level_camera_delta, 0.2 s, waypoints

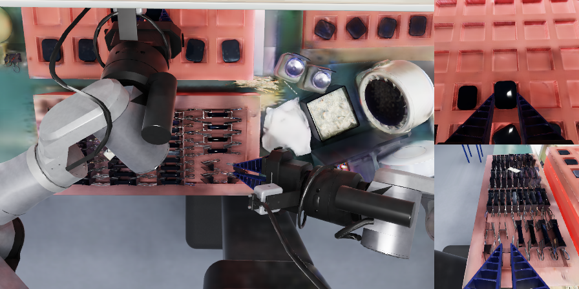R 39 631 -198, -81 58 1, 1 0 100, 14. L -116 631 99, 1 76 65, 100 -1 -1, 34. Camera 788, 0 97 -22, 100 0 0

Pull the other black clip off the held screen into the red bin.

R501523492500500499486 L500503502500500500485
